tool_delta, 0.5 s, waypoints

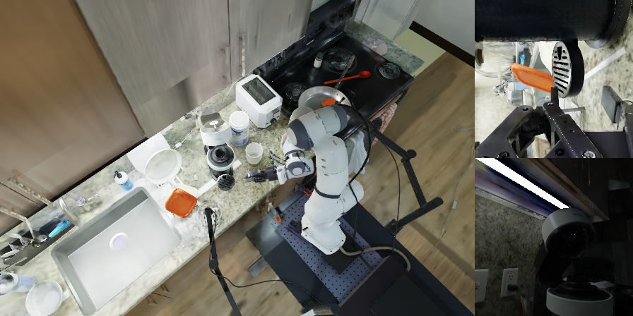R 33 1460 646, -96 27 -8, 27 96 4, 48. Camera 1556, -1 89 47, 100 1 0

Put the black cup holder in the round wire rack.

R493510524511506504499
